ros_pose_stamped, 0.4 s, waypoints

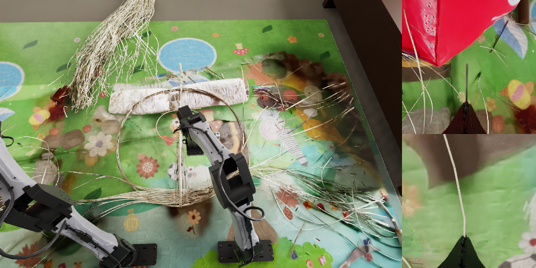R 389 -34 39, 2 0 -100, -100 -5 -2, 0. L 357 646 255, 17 68 -71, 97 1 24, 0. Camera 51 -38 917, 42 -3 -90, -3 -100 1
right_pose: {position: {x: 0.3886, y: -0.0338, z: 0.0387}, orientation: {x: -0.724, y: 0.690, z: -0.007, w: 0.005}}
right_gripper: {position: 0.0005}
left_pose: {position: {x: 0.3568, y: 0.6458, z: 0.2546}, orientation: {x: -0.620, y: -0.686, z: -0.335, w: 0.181}}
left_gripper: {position: 0.0005}

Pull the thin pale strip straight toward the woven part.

right_pose: {position: {x: 0.3828, y: -0.0963, z: 0.0235}, orientation: {x: -0.676, y: 0.736, z: -0.003, w: -0.020}}
right_gripper: {position: 0.0000}
left_pose: {position: {x: 0.3659, y: 0.6372, z: 0.2311}, orientation: {x: -0.628, y: -0.691, z: -0.312, w: 0.174}}
left_gripper: {position: 0.0000}
